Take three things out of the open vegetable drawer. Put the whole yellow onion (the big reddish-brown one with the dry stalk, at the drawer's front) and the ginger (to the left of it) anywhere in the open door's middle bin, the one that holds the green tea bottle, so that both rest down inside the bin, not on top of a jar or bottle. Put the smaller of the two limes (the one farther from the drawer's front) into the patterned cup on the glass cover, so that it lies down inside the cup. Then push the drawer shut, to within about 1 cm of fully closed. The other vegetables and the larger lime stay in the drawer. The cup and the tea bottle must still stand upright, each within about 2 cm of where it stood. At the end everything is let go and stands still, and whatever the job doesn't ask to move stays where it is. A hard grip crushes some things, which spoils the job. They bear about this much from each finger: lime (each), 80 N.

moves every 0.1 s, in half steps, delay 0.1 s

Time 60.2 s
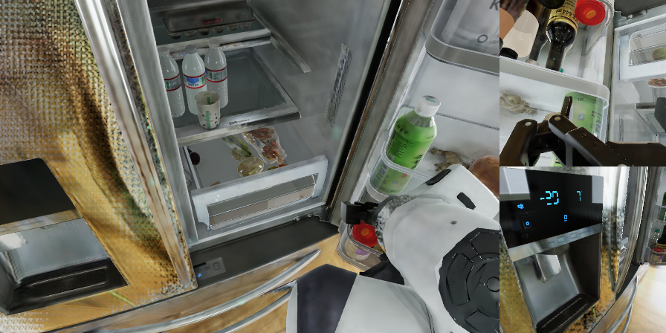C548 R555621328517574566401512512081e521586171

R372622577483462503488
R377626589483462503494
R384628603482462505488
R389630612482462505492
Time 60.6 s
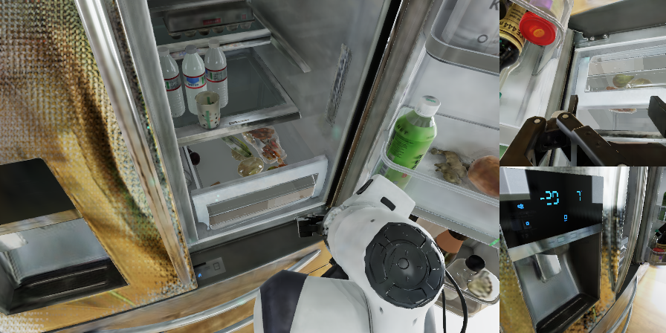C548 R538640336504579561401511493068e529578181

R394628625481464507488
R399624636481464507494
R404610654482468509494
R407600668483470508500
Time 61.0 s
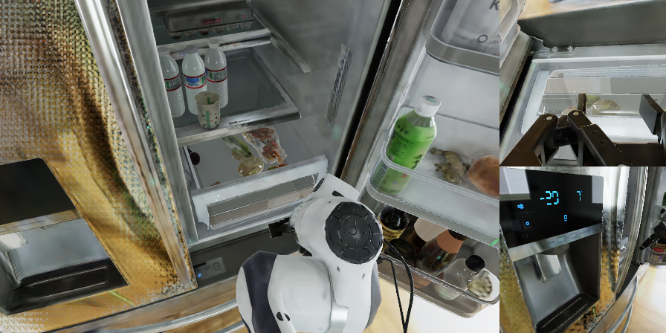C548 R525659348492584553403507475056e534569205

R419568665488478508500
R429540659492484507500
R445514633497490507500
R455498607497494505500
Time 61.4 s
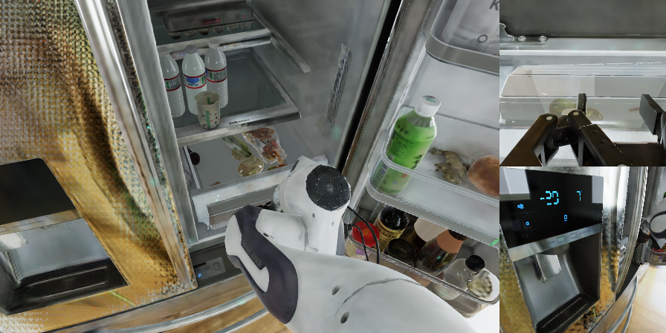C548 R517669366485587547406502467056e535566230

R460492585
R463490571
R459490574
R455492578
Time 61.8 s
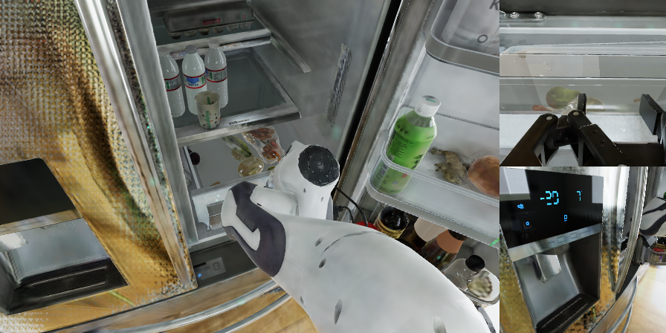C548 R515669375485587547406502466056e533567240

R448494597
R442496612
R435498631
R430498646
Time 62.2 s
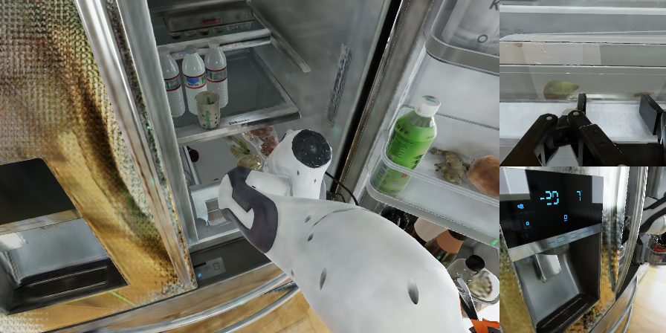C548 R512668385484587546406501465056e531570248

R427498653501500503500
R426498655
R431498644
R434498633
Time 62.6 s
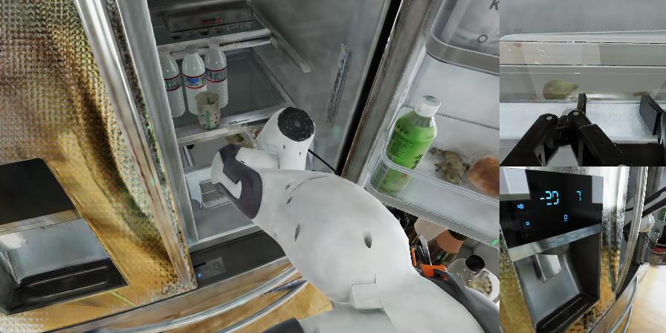C548 R505668401483587547406500465056e528575261

R443500613
R448500597502502501500
R455500578
R461500566
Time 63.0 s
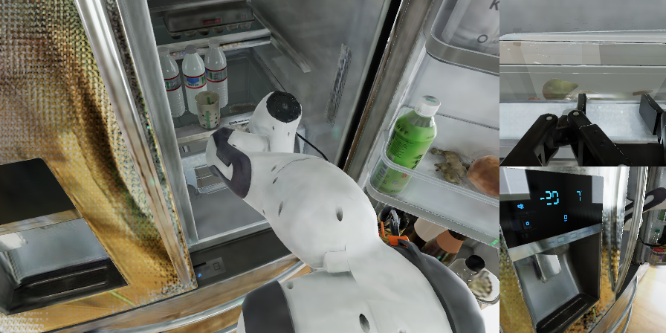C548 R501668413482586548406500465056e526581270

R467500548
R470500537
R473500529
R476500524
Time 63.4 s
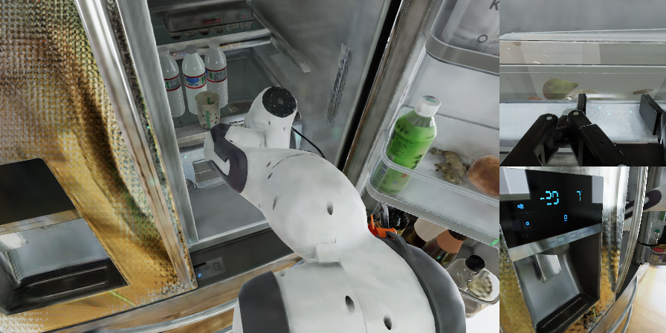C548 R500668416482586548406500465056e525583273

R476500522
R476500520
R477500520
R479498517
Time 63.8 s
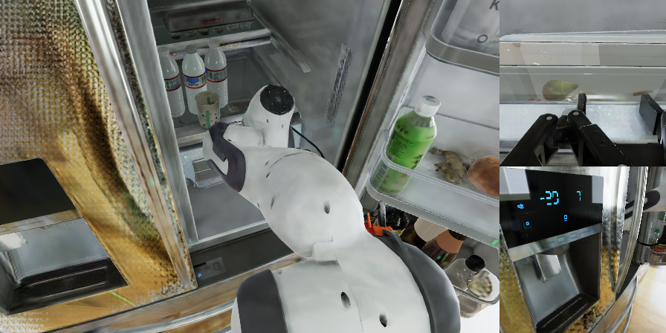C548 R499669417483586547406500465056e525584274

R485496513
R492494507
R498492504
R500492500
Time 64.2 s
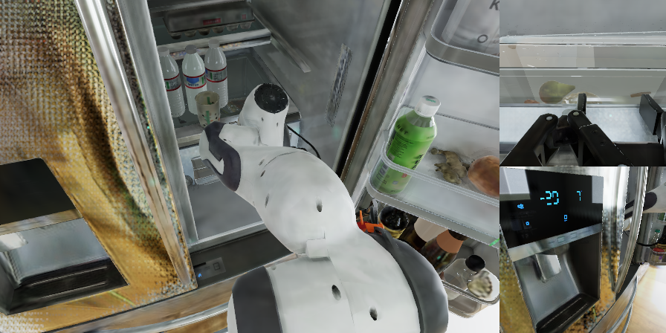C548 R497669419483586547406500466056e524586275

R500492500
R500492500
R500494500
R500494500
R500494500
R500494500
R500494500
R500494500
R500494500
R507490479
R516486457
R527478429500500500509
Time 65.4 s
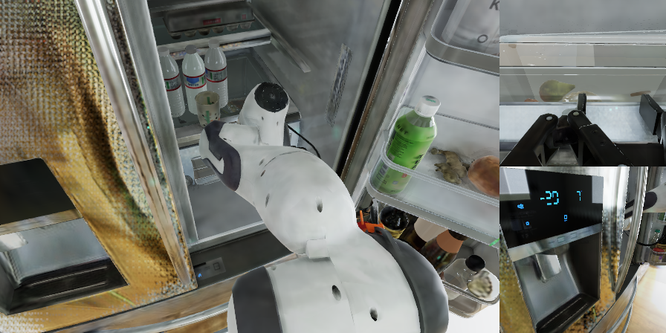C548 R497668419483586548406500466056e524584274

R536478400498498499509
R546472372498498499522
R553466353496498498514
R550468354496496498520
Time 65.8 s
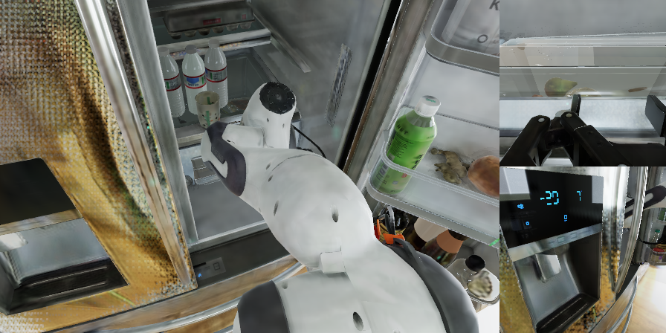C548 R501662410483585549406500467075e526579266

R547472361496496498512
R539482377496494498508
R534490394497494497500
R526504420497494497500
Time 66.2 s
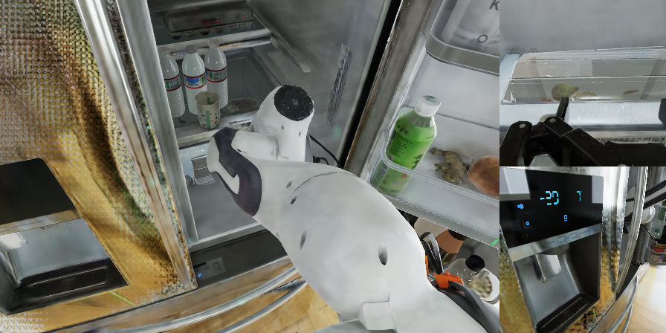C548 R505654397483585550405499468087e529572253

R520514439497494497500
R515520454495494496500
R514524465495494496500
R512522468497494497500
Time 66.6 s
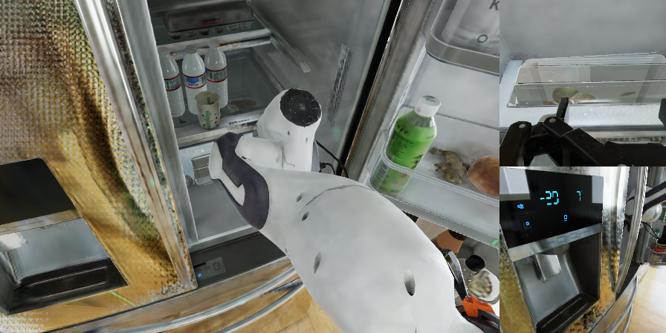C548 R506653393482585549405499468087e531570248

R512522470497494497500
R510518474497494497500
R507508481
R502500490
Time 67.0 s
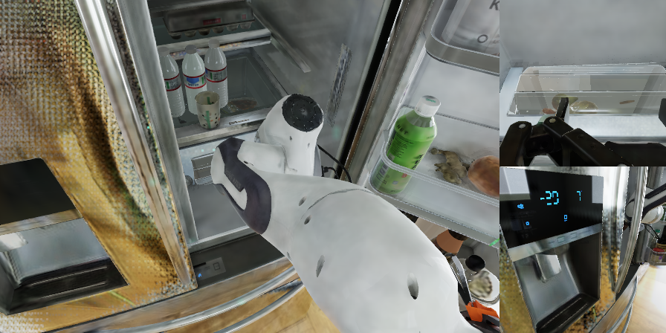C548 R508656390483586547406500466087e531569247

R499498497
hold
R497500503
R496500505
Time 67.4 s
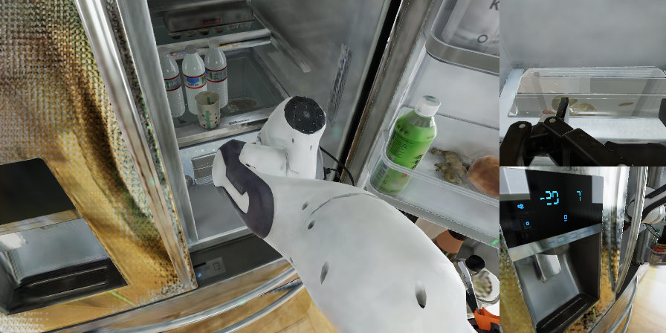C548 R508656389483586548406501465087e531569246

R496502505
R496502505
R496502505
R498502504
R500502504
R500502504
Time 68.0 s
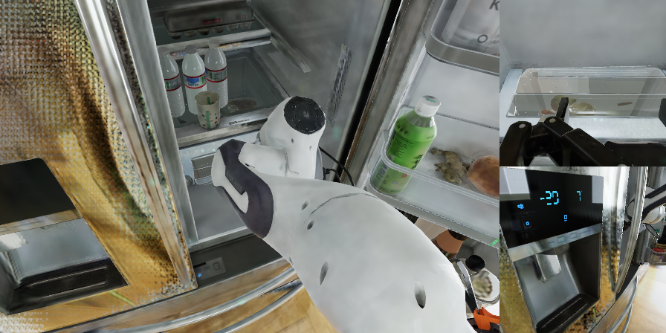C548 R508656389483586547406500465087e531569246

R500502504
R500502504
R500500504
R500500504
R500500504
R498498504
R498498504
R498498504
R498498504
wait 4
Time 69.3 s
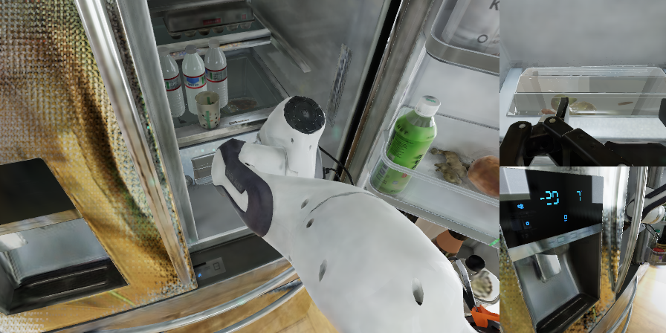C548 R508656389483586548406500465087e531569247

hold
hold
hold
hold
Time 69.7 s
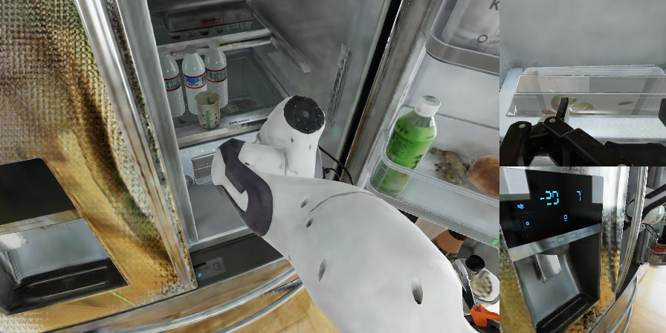C548 R508656389483586548406500465087e531569247

done
